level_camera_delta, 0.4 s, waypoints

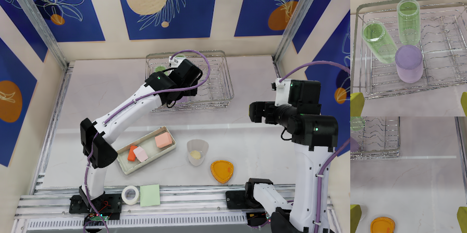R 291 630 390, -1 75 66, 100 0 1, 92. L -3 701 555, 5 69 72, 100 0 -7, 92. Camera 968, -2 86 50, 100 2 0

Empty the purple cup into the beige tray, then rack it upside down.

done
